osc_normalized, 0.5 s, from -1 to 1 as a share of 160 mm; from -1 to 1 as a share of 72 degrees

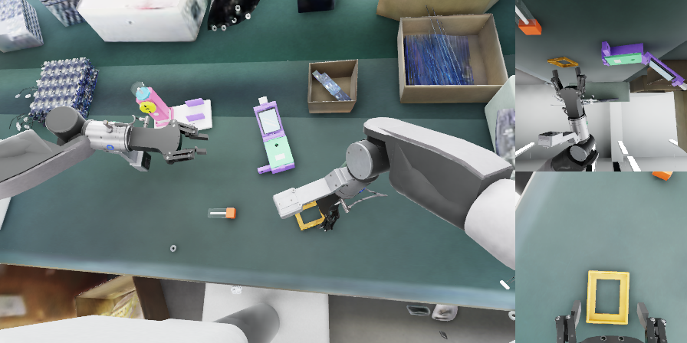R 306 -199 33, -14 36 -92, 93 38 1, 70. L 399 29 208, 0 -97 -26, 100 0 0, 25. Camera 152 -204 737, 33 19 -92, 6 -98 -18

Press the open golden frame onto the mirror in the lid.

[-0.011, 0.023, -0.064, 0.000, 0.000, 0.000, -1.00, 0.000, 0.000, 0.000, 0.000, 0.000, 0.000, 0.27]
